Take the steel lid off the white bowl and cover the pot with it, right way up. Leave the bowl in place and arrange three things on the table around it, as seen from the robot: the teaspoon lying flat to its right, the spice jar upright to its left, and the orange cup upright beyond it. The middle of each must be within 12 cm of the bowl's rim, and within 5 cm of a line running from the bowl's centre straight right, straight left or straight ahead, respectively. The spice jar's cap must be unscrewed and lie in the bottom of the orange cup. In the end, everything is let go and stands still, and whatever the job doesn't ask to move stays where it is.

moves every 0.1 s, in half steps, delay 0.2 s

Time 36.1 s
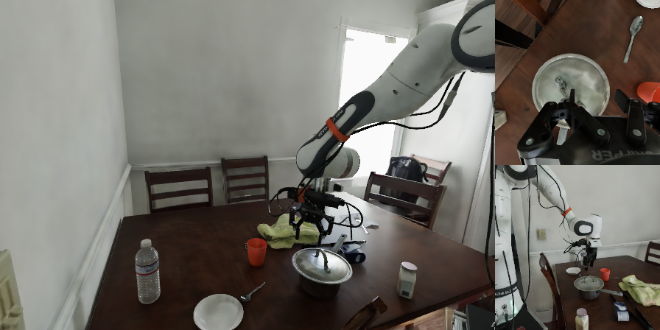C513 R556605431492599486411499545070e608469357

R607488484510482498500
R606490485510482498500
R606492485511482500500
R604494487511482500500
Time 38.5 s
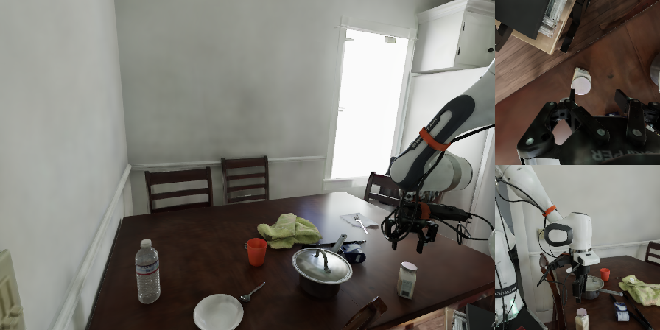C513 R630607425499600496402500518070e629464339

R525514503508492499500
R527514504508494499500
R526514505506494498500
R521512505506494498500
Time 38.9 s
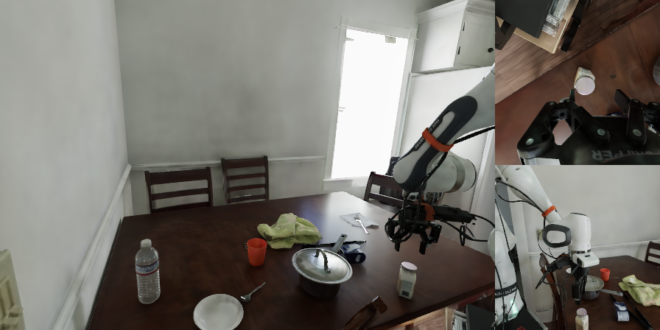C513 R633608425499600497401500517070e630464339

R516512507506494498500
R512510508506494498500
R510508509506494498500
R510508509506494498500
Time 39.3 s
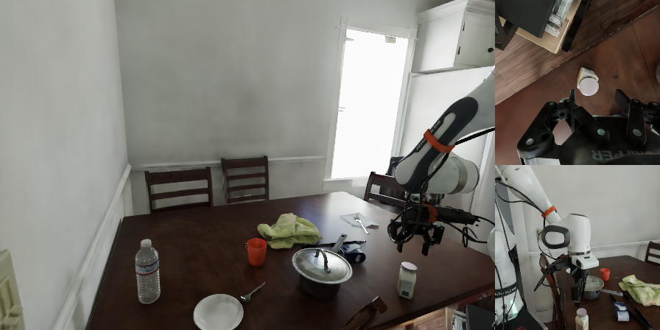C513 R634609425499600497401500517070e630464339

R510506509507494497500
R508506505506494498500
R507506502
R502504499
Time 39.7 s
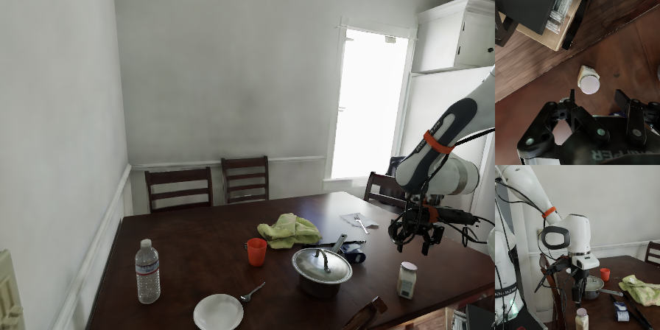C513 R635609426500600499401500515070e629464340

hold
hold
R496498500
hold
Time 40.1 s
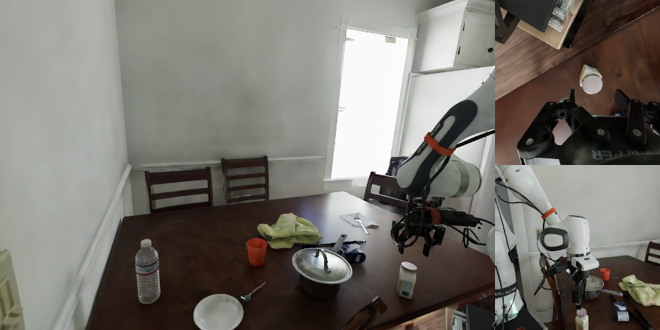C513 R635610426500600500401500514070e629464340

hold
hold
hold
R500516500
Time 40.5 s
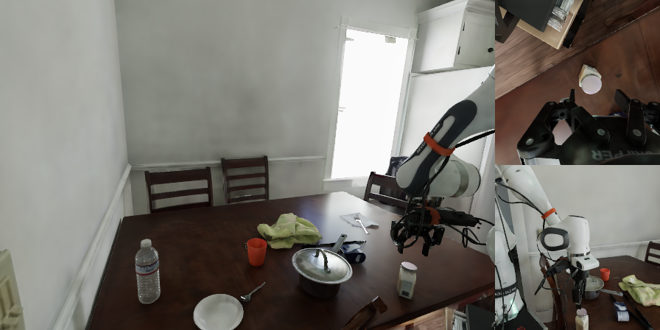C513 R635610426500600500401500514070e629464342

R500536500
R500550500
R500558500
R499556503
R498550505
R496542506
